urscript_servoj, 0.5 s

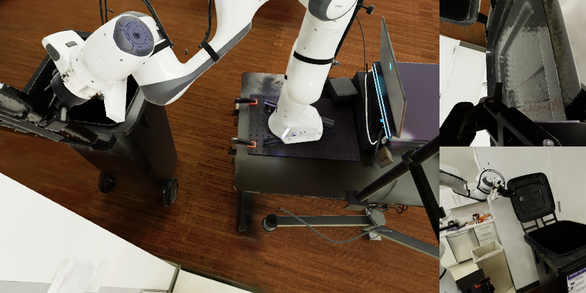R joints -8 -1 35 -109 -42 150 44, 656 291 514, 78 1 -63, -12 98 -14, 78. Camera 229 645 1049, 3 -46 -89, -100 -6 -1
servoj([-0.1464, -0.0105, 0.6173, -1.9070, -0.7388, 2.6161, 0.7754])
rq_move(28)

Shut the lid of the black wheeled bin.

servoj([-0.0679, -0.2419, 0.3331, -2.2090, -0.1148, 2.8628, 0.3741])
rq_move(26)
